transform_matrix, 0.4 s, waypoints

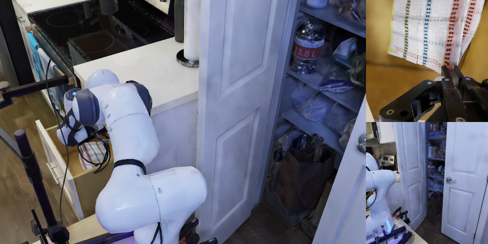R 781 -59 -224, 33 -4 -94, -9 99 -7, 9. Camera -499 248 877, 65 -43 -63, -55 -83 0
matrix: -0.940 -0.091 0.329 0.781 -0.109 0.993 -0.036 -0.059 -0.324 -0.069 -0.944 -0.224; gripper: 0.009

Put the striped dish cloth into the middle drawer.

matrix: -0.948 -0.241 0.206 0.777 -0.243 0.970 0.014 -0.042 -0.203 -0.037 -0.978 -0.306; gripper: 0.000
